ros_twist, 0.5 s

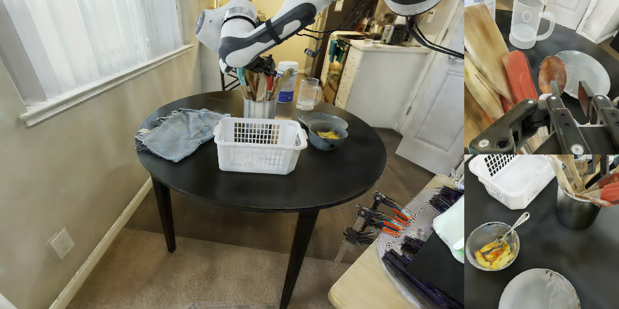R 703 -23 240, -6 -87 -50, -97 -7 23, 26. Camera 67 640 449, 67 -50 -55, -59 -80 2

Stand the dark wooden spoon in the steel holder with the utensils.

twist: {linear: {x: -0.051, y: 0.056, z: 0.132}, angular: {x: 0.01, y: 0.00, z: 0.00}}
gripper: {position: 0.085}
